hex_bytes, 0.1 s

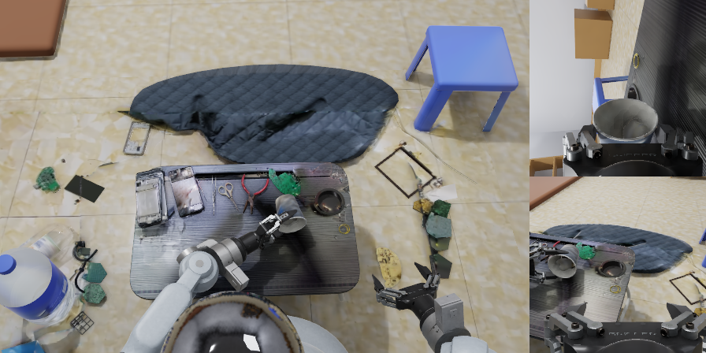R 299 1092 348, -23 59 77, 96 0 29, 102. L 77 1221 528, 78 24 57, -19 97 -15, 73. Camera 1542, 0 88 47, 100 0 0

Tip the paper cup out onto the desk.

80080080080080080000081780C7DF81280498E638
